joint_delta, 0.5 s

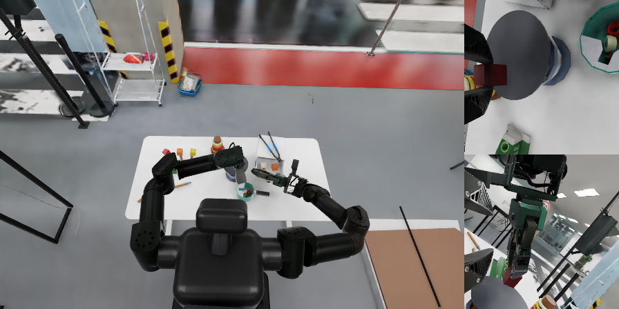R joints -44 -71 68 -98 -106 10 47, 458 -145 250, 35 93 2, 59 -21 -78, 47. L joints -81 11 -90 -81 -42 -1 -84, 559 -31 177, 45 13 -88, -28 96 0, 30. Camera -169 -22 1339, 55 -1 -83, 1 -100 2

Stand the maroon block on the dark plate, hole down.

R500500500500500500500501 L515495496530504487525470
